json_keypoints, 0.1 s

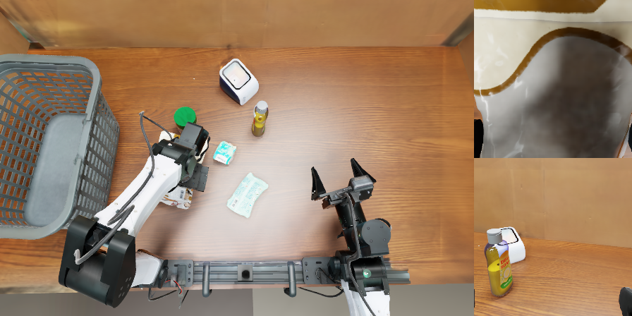R 242 -212 199, 98 20 0, 20 -98 1, 98. L 259 190 82, 14 22 -97, -17 -95 -24, 95. Camera 29 34 896, 33 -1 -95, -2 -100 0
{"right": {"points": [123.9, -235.8, 199.6, 229.9, -154.3, 199.1, 253.2, -269.9, 199.8]}, "left": {"points": [242.6, 163.5, 197.6, 249.4, 135.1, 67.8, 269.2, 244.8, 95.8]}}

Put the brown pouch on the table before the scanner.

{"right": {"points": [123.9, -235.8, 199.6, 230.0, -154.4, 199.2, 253.2, -270.1, 200.0]}, "left": {"points": [236.1, 165.3, 169.8, 233.7, 140.4, 39.6, 253.2, 247.8, 67.4]}}
